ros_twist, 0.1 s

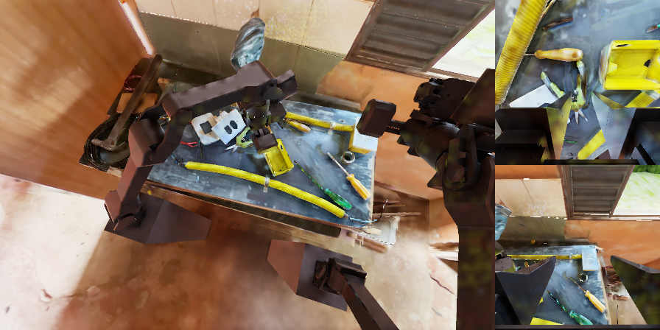R 352 -295 284, 78 2 -62, 2 -100 0, 86. L 346 7 58, 0 0 -100, -80 -61 0, 31. Camera 37 -59 645, 32 10 -94, 28 -96 0

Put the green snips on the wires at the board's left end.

right_twist: {linear: {x: 0.000, y: 0.000, z: 0.000}, angular: {x: 0.00, y: 0.00, z: 0.00}}
right_gripper: {position: 0.086}
left_twist: {linear: {x: 0.002, y: 0.004, z: -0.140}, angular: {x: 0.00, y: 0.00, z: 0.00}}
left_gripper: {position: 0.031}
